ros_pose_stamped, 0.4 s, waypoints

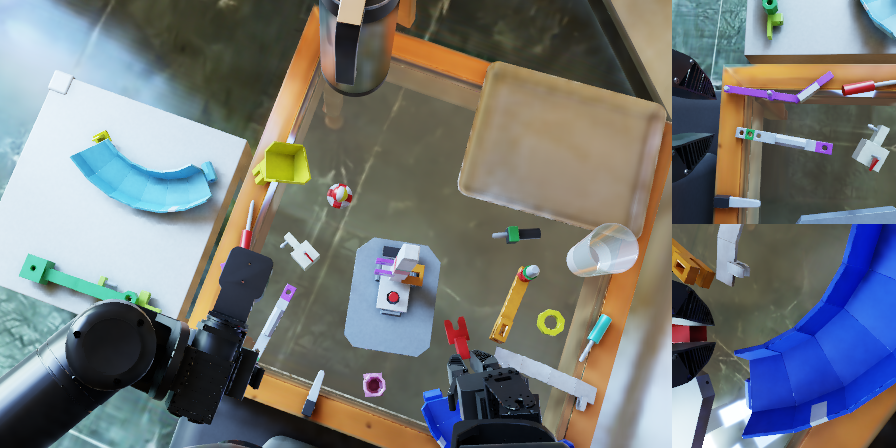R 233 -156 42, 32 20 -92, -49 87 1, 13. L 133 149 144, 0 7 -100, -4 -100 -7, 29. Camera 172 16 1086, 18 6 -98, 31 -95 0
right_pose: {position: {x: 0.2325, y: -0.1562, z: 0.0419}, orientation: {x: -0.247, y: 0.949, z: 0.056, w: 0.186}}
right_gripper: {position: 0.0134}
left_pose: {position: {x: 0.1330, y: 0.1492, z: 0.1438}, orientation: {x: -0.999, y: 0.018, z: -0.001, w: 0.034}}
left_gripper: {position: 0.0292}

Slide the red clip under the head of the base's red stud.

right_pose: {position: {x: 0.2323, y: -0.1599, z: 0.0540}, orientation: {x: -0.250, y: 0.949, z: 0.053, w: 0.186}}
right_gripper: {position: 0.0000}
left_pose: {position: {x: 0.1331, y: 0.1491, z: 0.1437}, orientation: {x: -0.999, y: 0.018, z: -0.002, w: 0.034}}
left_gripper: {position: 0.0293}
